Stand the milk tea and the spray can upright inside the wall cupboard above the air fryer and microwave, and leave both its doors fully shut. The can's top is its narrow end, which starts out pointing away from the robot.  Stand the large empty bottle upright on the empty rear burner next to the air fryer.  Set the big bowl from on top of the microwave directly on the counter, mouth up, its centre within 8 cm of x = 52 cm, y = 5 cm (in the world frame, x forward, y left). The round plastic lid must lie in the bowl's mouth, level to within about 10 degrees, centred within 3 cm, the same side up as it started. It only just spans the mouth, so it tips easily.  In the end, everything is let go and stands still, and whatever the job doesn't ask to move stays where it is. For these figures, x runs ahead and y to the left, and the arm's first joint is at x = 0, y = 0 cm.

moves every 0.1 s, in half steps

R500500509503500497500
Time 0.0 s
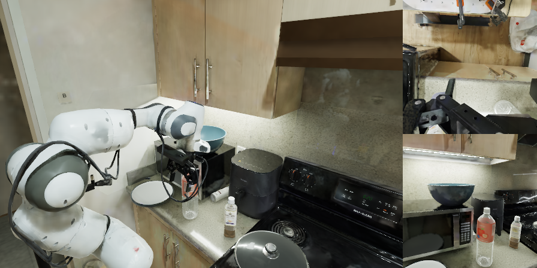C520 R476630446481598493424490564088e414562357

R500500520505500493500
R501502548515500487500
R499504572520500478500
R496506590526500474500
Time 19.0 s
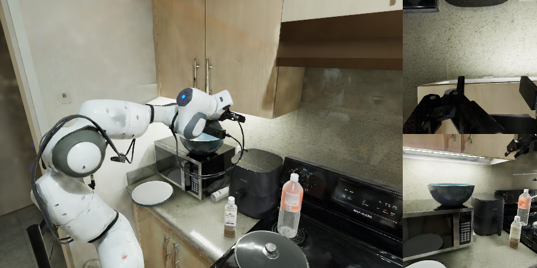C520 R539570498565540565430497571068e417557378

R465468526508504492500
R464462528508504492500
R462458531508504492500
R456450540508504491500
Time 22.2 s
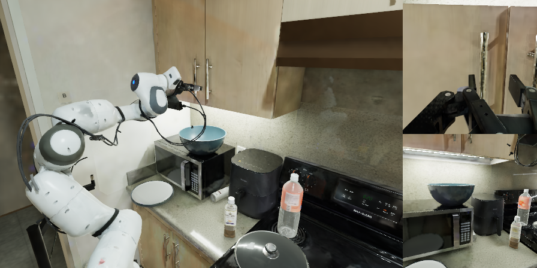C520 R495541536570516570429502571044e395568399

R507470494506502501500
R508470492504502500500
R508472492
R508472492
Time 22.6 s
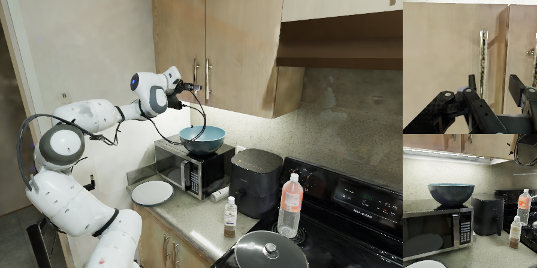C520 R495540536570515570429501571045e395568399

R508474492
R505482493
R504490495
R501496498
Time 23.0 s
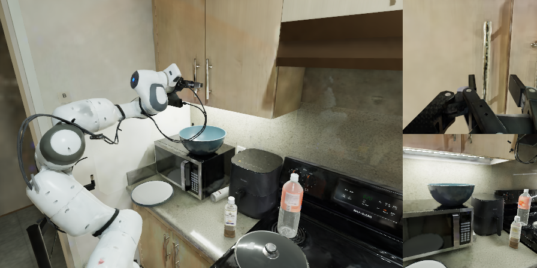C520 R495537535571514569430501571045e395568400

R501502498
hold
hold
hold
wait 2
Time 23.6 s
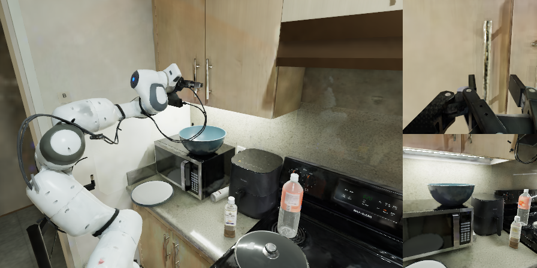C520 R496537535571514569430500572045e395568400

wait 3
R504504506
R510504511
R526506526
R540510544
R552510560
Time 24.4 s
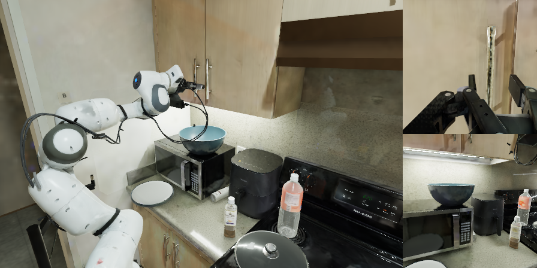C520 R499540537572516568431501572045e397568402

R559502570
R554492567505496498500
R546484559506496496500
R527480547506496496500
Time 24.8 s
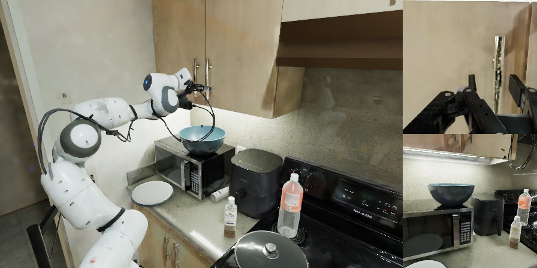C520 R507543544572517567432501573045e403567410

R514478537505496498500
R501476527505494498500
R497476521505494498500
R495478515505496498500
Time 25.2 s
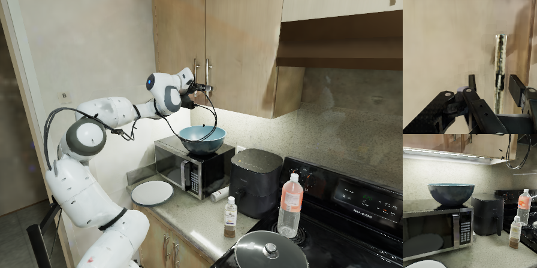C520 R509543546572516568431501573045e405567412

R496480514505496498500
R496480514503496497460
R496482514503496497460
R499484513503496497460
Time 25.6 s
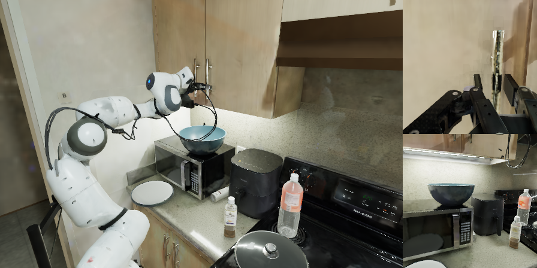C520 R508541547571515568431501572027e406567412

R500488509503498497468
R502494505503498499478
R504496500502500501487
R501498494502500501488
R501498494502500501488
R501498494
R501498494
R501498494
R501498494
R498498490
R495498487
R488498477500498500490
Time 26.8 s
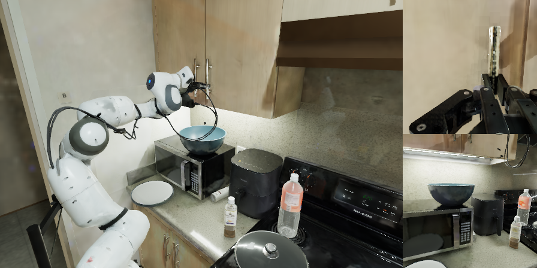C520 R508541548571515569430500571013e406566412

R480498467
R467498451499496502490
R457498438497494503490
R449498421495492502490
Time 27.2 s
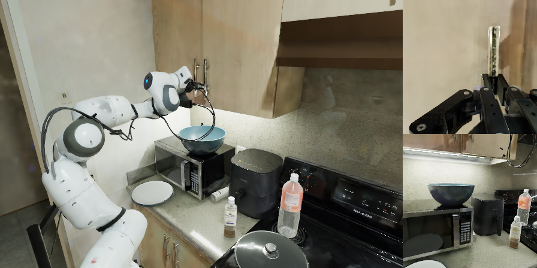C520 R504541544569516571429500570013e405565406

R444498410494492504490
R443498401494492504490
R444498394493492506490
R445498386494492504490
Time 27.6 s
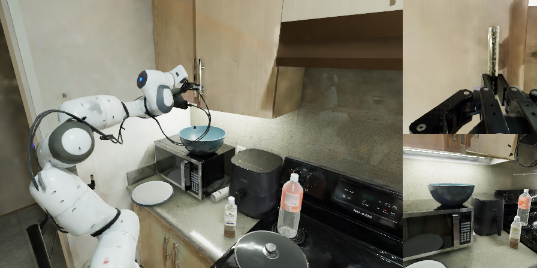C520 R498541534565520574425500566013e402563393

R447498381494494504490
R451498374494494504490
R452498370494494504490
R458498366494494504490
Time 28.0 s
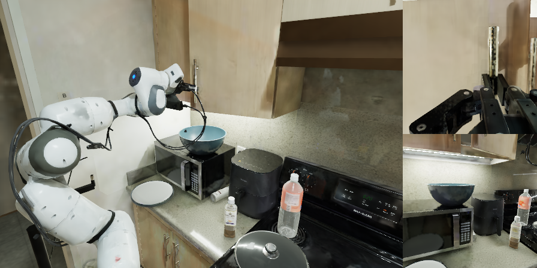C520 R492541522561524576422500563013e399564380

R462498363494492504490
R469498362494492504490
R473498362494492504490
R478498361496492505490
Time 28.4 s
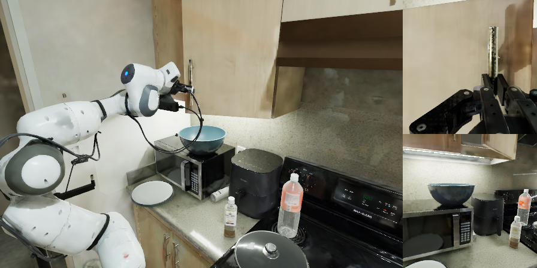C520 R488541507557528577420501560013e396567366

R484498362496490505490
R489498362496490505490
R495498362498490505490
R501498363498490504490
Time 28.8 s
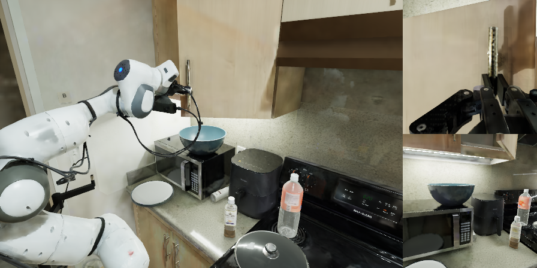C520 R486541492554532578418501557013e395572354

R505498365498488504490
R510498367498488504490
R516498369498488504490
R521498374498486504490
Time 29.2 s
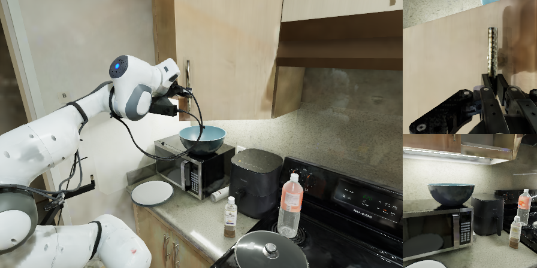C520 R487541476550536578416501554013e394578343

R525498378498486504490
R530498382498486504490
R533498386498486504490
R537500390498486504490
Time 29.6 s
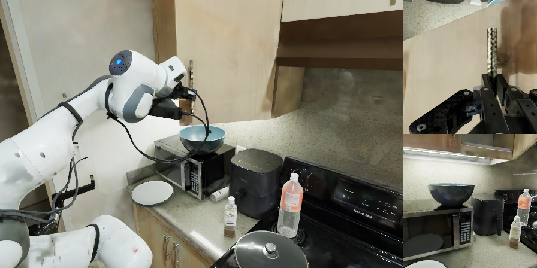C520 R491541460546539579413501550012e395582336

R540500393497484503490
R544500399497484503490
R546500405496484505490
R548500410496484505490
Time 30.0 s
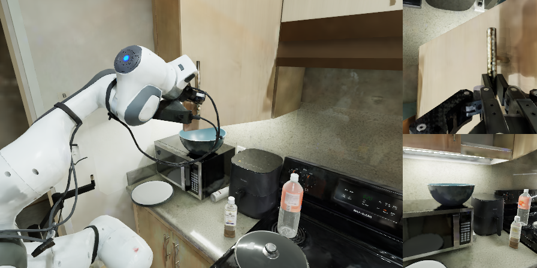C520 R497541446543542580412500547012e397585331

R549500414494482504490
R535500439497484503490
R531502450497484503490
R526502461497484503490
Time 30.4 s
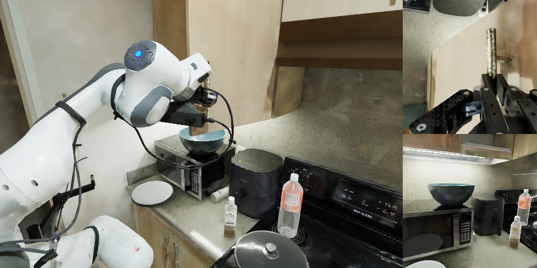C520 R504541435540544580411500545013e400586329

R523502467497484503490
R520502469497484503490
R518502473497486503490
R514502478499486502490
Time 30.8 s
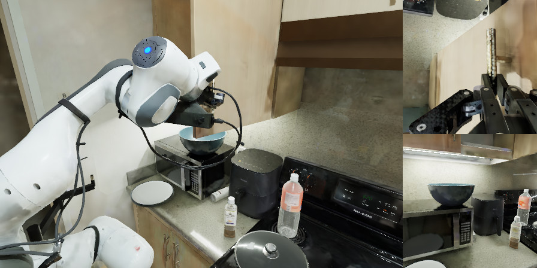C520 R508541431538546580410501543012e402585328

R513502481499486502490
R511502485499486502490
R509502484499486502490
R507502488499486502490
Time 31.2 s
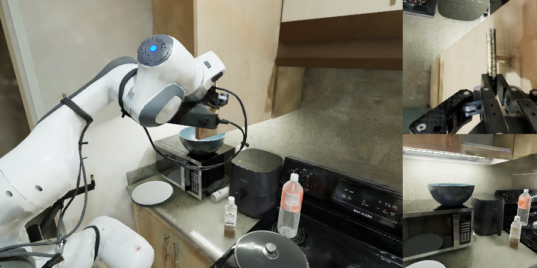C520 R510541428538547580409501542012e404584328

R507502490499488502514
R506502492499488502513
R504502495499488502513
R499512502499486502500
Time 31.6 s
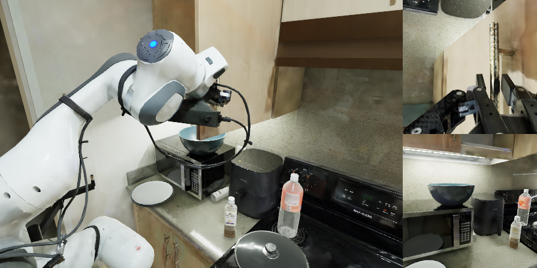C520 R511538425539545580410501543025e404584328

R498522510498486504500
R498528514496486505500
R498528514496486505500
R498524514498486504500
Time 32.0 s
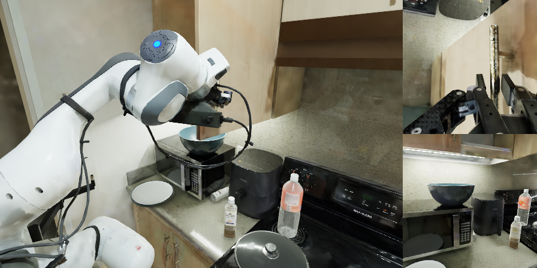C520 R511539426536547581408501540025e406584327

R498516510499490502500
R496508505
R495504502
R495500498
